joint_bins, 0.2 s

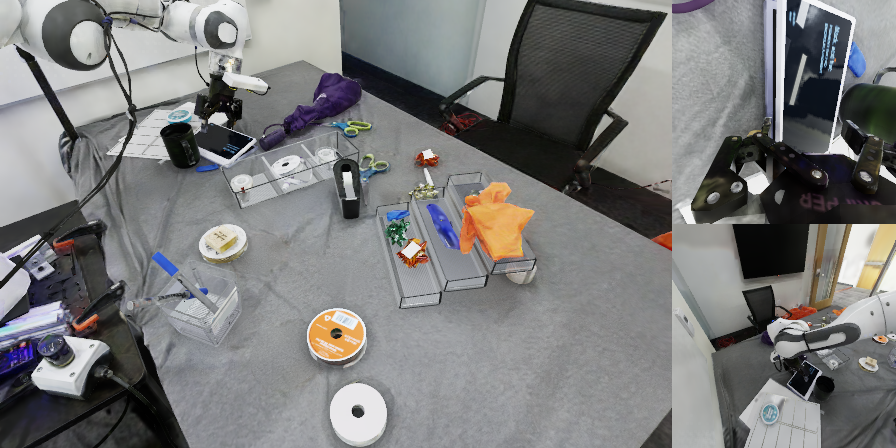R joints 23 70 10 -49 -5 91 -79, 571 324 33, -44 -16 -89, -85 -26 46, 88. Camera 284 -741 613, 39 62 -68, 82 -58 -5

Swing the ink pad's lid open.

128 130 128 132 128 123 129 255
